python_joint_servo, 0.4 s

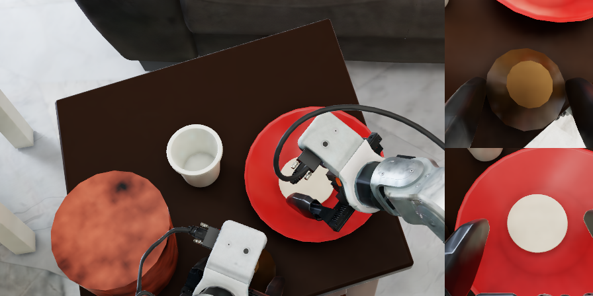R joints -20 -39 14 -16 42 62 10, 315 -115 805, 57 42 -71, 58 -81 -1, 77. L joints -29 31 -48 -26 -76 60 50, 233 -5 779, 49 -39 -78, -64 -77 -2, 65. Camera 4 1 1607, 43 -2 -90, -27 -96 -10
right.servo_j([-0.355, -0.678, 0.251, -0.280, 0.727, 1.075, 0.175])
right.gripper.move(0.077)
left.servo_j([-0.503, 0.533, -0.833, -0.460, -1.331, 1.047, 0.877])
left.gripper.move(0.065)

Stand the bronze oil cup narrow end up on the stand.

right.gripper.move(0.078)
left.servo_j([-0.500, 0.537, -0.844, -0.455, -1.299, 1.025, 0.843])
left.gripper.move(0.025)
